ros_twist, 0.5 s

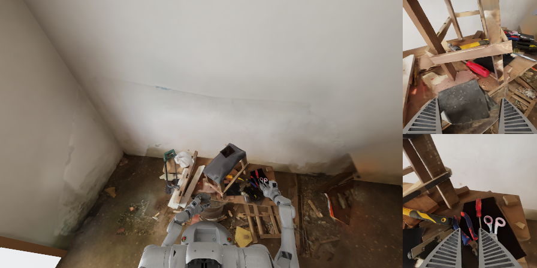R 547 -481 160, 74 8 -67, 6 -100 -5, 28. L 441 7 100, 63 -52 -57, -66 -75 -4, 102. Camera -67 -17 1460, 68 4 -73, 1 -100 -4

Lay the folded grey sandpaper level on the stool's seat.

right_twist: {linear: {x: 0.000, y: 0.000, z: 0.000}, angular: {x: 0.00, y: 0.00, z: 0.00}}
right_gripper: {position: 0.029}
left_twist: {linear: {x: 0.036, y: 0.066, z: 0.220}, angular: {x: -0.21, y: -0.04, z: -0.26}}
left_gripper: {position: 0.097}
